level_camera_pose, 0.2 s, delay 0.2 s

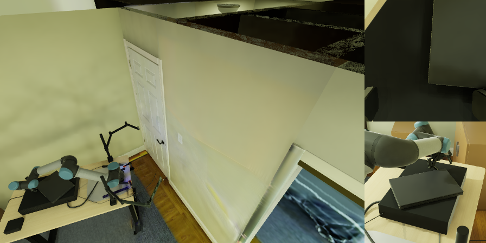R -1551 1662 986, -18 86 48, 83 40 -40, 85. Camera 1686, 0 63 78, 100 0 0
R112915496482586548583540460085

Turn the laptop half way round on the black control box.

R115914504487586549579539453085
